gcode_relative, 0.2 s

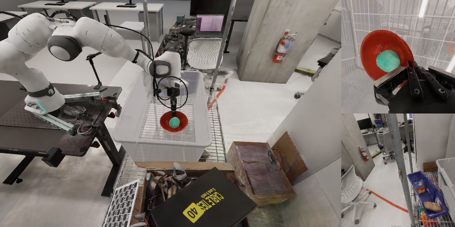R 771 40 79, 7 -34 -94, -16 92 -35, 7. Camera 844 -593 720, -10 70 -71, 99 14 0

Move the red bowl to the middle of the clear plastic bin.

G91 G1 X-9.3 Y5.3 Z-10.8 A0.1 B-0.1 C-3.2 S0.0
